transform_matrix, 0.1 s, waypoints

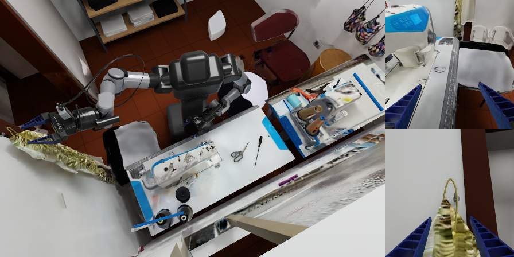R 385 -701 885, 35 -78 52, -91 -40 1, 68. L 223 -108 136, 38 -88 -29, -92 -39 0, 103. Camera 743 -173 1588, -35 7 -93, 20 98 0
right matrix: -0.203 -0.915 0.349 0.385 0.483 -0.404 -0.777 -0.701 0.852 0.011 0.524 0.885; gripper: 0.068
left matrix: 0.115 -0.919 0.378 0.223 -0.265 -0.395 -0.880 -0.108 0.957 0.001 -0.289 0.136; gripper: 0.103

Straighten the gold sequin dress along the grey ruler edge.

right matrix: -0.219 -0.915 0.339 0.367 0.482 -0.404 -0.777 -0.645 0.848 -0.007 0.530 0.933; gripper: 0.028
left matrix: 0.120 -0.919 0.376 0.224 -0.277 -0.395 -0.876 -0.108 0.953 0.001 -0.302 0.136
